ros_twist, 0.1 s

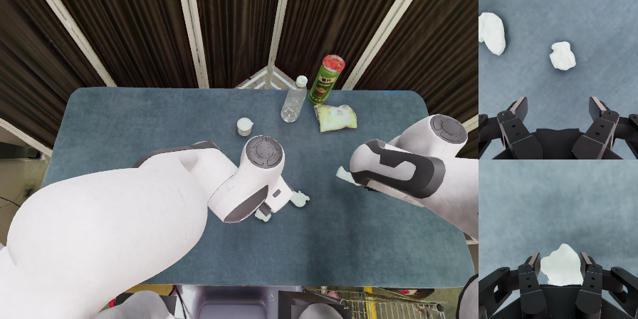R 437 -388 95, 4 -1 -100, -99 12 -4, 48. L 356 -42 93, 1 -1 -100, -72 69 -1, 76. Camera 160 -1 851, 37 1 -93, 7 -100 1

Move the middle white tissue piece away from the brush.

right_twist: {linear: {x: 0.032, y: -0.041, z: -0.110}, angular: {x: -0.01, y: -0.01, z: -0.10}}
right_gripper: {position: 0.008}
left_twist: {linear: {x: 0.029, y: -0.270, z: -0.018}, angular: {x: 0.01, y: -0.01, z: 0.02}}
left_gripper: {position: 0.076}
